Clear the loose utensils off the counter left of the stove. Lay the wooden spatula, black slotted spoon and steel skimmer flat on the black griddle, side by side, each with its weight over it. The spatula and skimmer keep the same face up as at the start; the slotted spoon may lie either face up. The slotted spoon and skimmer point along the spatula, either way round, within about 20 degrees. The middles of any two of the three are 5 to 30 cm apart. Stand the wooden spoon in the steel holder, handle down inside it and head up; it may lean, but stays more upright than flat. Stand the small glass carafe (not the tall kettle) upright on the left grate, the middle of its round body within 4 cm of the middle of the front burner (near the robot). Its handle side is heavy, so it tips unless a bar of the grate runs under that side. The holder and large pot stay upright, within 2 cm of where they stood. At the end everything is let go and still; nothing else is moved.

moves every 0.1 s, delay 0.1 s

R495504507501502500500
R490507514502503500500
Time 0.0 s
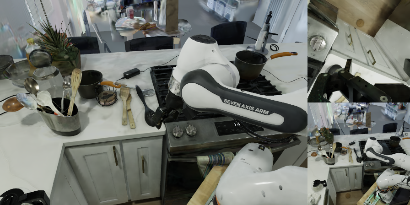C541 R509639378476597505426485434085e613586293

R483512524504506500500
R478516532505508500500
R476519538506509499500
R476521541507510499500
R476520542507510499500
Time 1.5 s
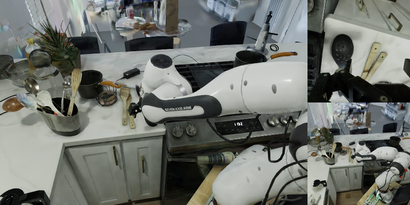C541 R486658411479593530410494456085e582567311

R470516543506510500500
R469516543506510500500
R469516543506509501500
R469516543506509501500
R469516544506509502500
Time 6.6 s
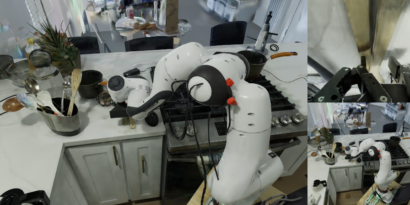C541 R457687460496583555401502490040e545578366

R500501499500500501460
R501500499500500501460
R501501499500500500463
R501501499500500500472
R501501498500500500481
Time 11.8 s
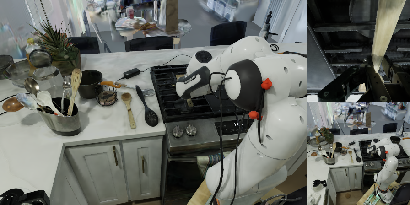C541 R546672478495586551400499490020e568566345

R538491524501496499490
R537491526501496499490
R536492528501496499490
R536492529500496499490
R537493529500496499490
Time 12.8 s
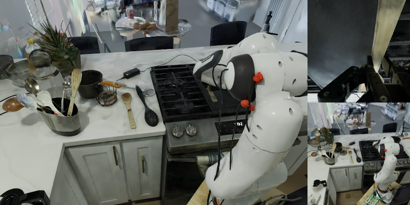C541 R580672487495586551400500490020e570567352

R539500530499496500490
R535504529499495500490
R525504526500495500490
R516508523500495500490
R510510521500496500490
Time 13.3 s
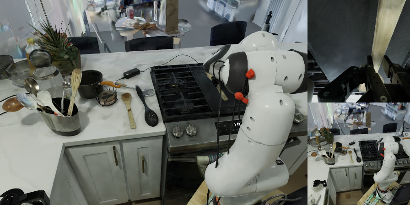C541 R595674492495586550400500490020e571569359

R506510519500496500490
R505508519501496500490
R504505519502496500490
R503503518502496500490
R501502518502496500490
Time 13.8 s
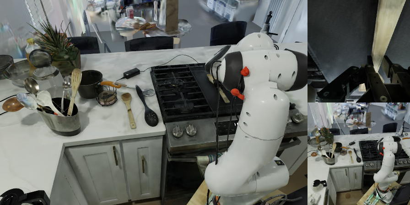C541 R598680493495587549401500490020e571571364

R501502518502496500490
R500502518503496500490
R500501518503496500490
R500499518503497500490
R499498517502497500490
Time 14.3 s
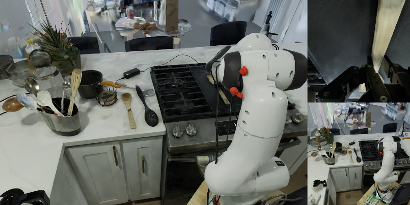C541 R599683493494587549401499489020e572572366

R499498516502497499490
R499498516502497499490
R498498516502497499490
R499498514502498500490
R500498511
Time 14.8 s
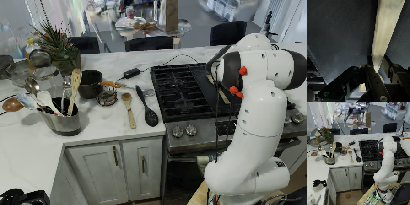C541 R599683495494587549401500488020e572573367

R500498506
R500497502
R499497500
R499498498
R499498498
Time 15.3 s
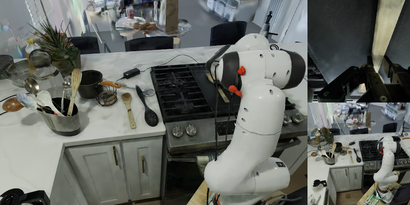C541 R599683498493586550401500487020e572574369

R499499497
R499499497
R499499497
R499499497
R499499497
R499499497
R499498497500499500521
R499498497500499500521
R499499497500500500521
R499500497499500500519
R498493495499500500511
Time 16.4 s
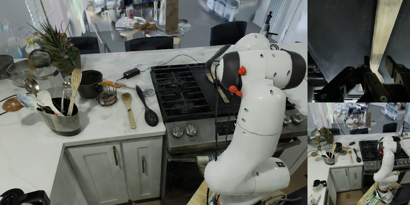C541 R599682498493586551401500487030e572574369

R497485493
R491474488499500500508
R486467484498500500507
R474470481496500500506
R465476479495500500500
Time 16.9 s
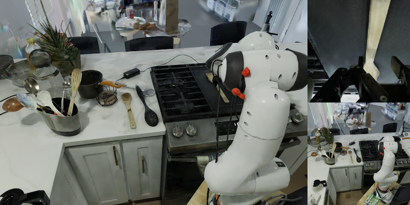C541 R597675496493586551401501485048e572571363

R458487479495500500500
R456496481494500499500
R456501482494500499500
R457503484494500499500
R457503485494500499500
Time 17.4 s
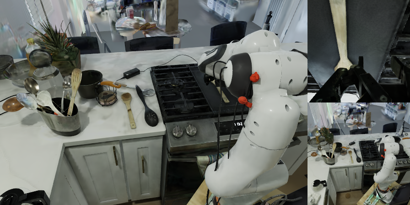C541 R581670489493588546401501483048e571568354

R457502486494500499500
R456501486494500499500
R456501486494500499500
R456501486494500499500
R457501487494501498500
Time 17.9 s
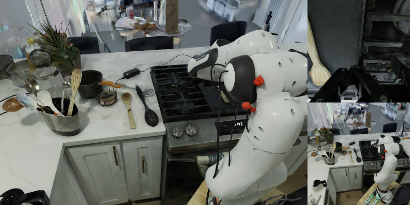C541 R564670484492591540402500480048e569567351

R458501487494501498500
R458501488494501498500
R457500488495500498500
R457500489495500498500
R457499490495501498500
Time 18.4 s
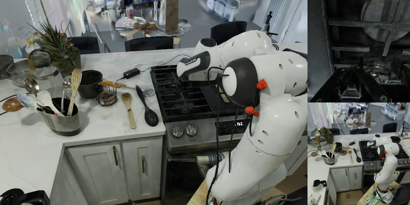C541 R547671478492594534402500478048e567566349

R458499491494501498500
R458499493494501497500
R458499494495501497500
R457499495495501497500
R456501496495501497500
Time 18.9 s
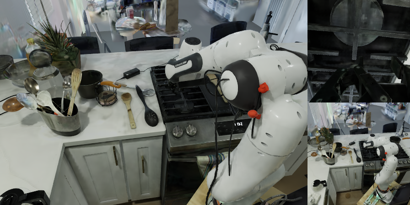C541 R530670472492596528403499476048e565566348

R456502497495501497500
R456504498495501497500
R456506499494501496500
R456507500495501496500
R455508500495501496500
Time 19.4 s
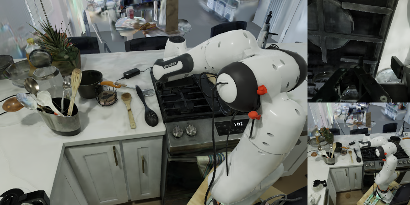C541 R514670467492597522404498473048e562567349

R455509500495501496500
R455511500495501496500
R458511502496501497500
R468510504497502497500
R474511505498502497500
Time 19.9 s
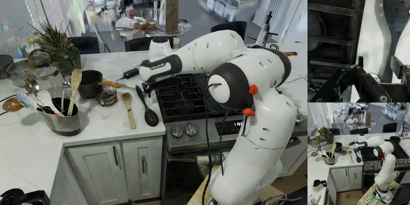C541 R497672462493598516404498471048e557569353

R478511506498503497500
R480510506498503497500
R481509506499503497500
R484509506499502497500
R486508506499502497500
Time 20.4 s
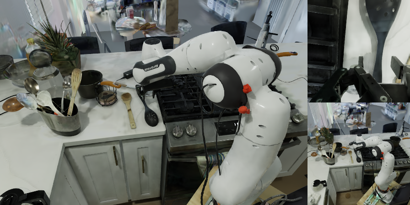C541 R490674461493599514404497471048e554570356

R488508506499502497500
R488508506499503497500
R488508506499503497500
R489508506500503497500
R491507507500502497500
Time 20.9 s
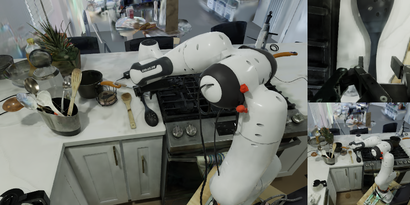C541 R487676460493599513404497471048e553571357

R494506508500502497500
R495505508500502497500
R496505508500503497500
R497505508500503497500
R497505508500503497500
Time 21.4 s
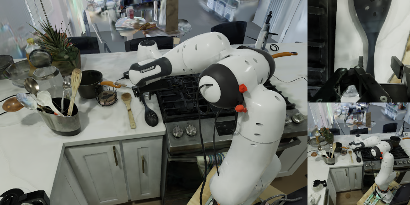C541 R486676460494599513404498471048e552571358

R497504507500502497500
R497503506
R499502504
R501500502
R502499500
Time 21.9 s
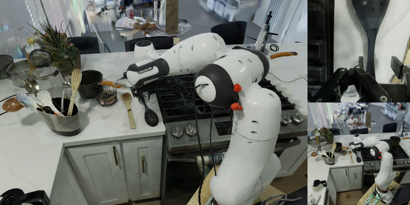C541 R484677462497599513404500473048e550573360

R502498499
R501498498
R501499498
R501499498
R501499498
R501499498
R501499498
R501499498
R502506500500500501489
R503513501500500501489
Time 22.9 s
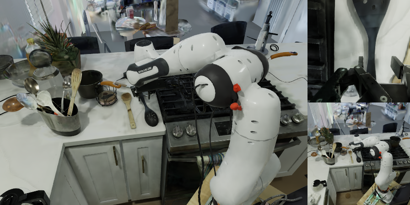C541 R484677462497599513404500473048e550573360

R503519502500500501492
R501522504
R498522506
R497521508
R496518508
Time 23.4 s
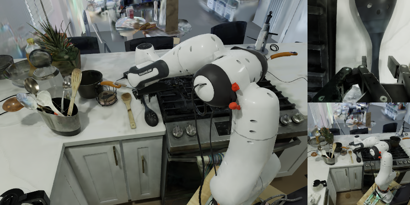C541 R486681462498599512404501473038e550573361

R496516508502500502500
R496515508502500502500
R496515507502500502500
R496514507502499502500
R496511506502499502500
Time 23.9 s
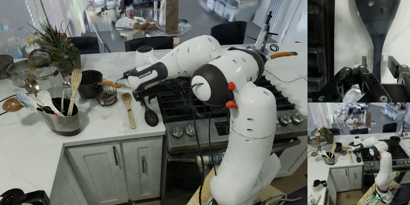C541 R486686462498599511404501473038e549575363

R496508506502499502500
R496507506502499502500
R496506506502500502500
R496506506502500502462
R497506505502500502462
